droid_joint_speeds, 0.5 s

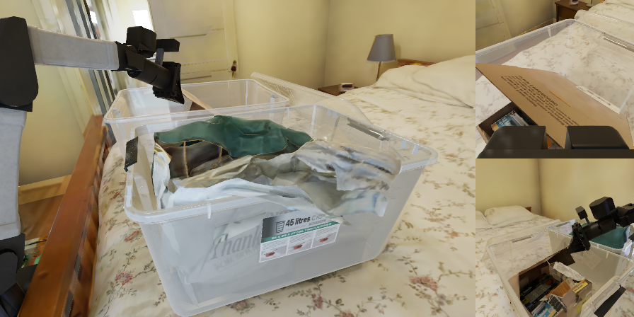R joints 51 117 104 -15 5 4, 449 -374 196, 63 -62 -47, -71 -70 -2, 0. Camera -378 -312 397, 86 -24 -46, -30 -95 -8

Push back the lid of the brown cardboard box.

[-0.17, 0.21, 0.35, 0.13, -0.04, -0.05, 1.00]
